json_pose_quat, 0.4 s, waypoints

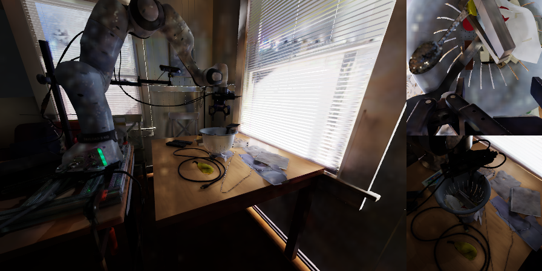R 647 100 229, 1 3 -100, -93 37 0, 78. Camera 171 -675 387, 40 87 -28, 91 -42 0
{"arm": {"position": [0.647, 0.100, 0.229], "rotation": [0.014, -0.562, 0.827, 0.010], "gripper": 0.078}}

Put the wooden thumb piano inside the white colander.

{"arm": {"position": [0.638, 0.084, 0.253], "rotation": [0.021, -0.564, 0.825, 0.014], "gripper": 0.088}}
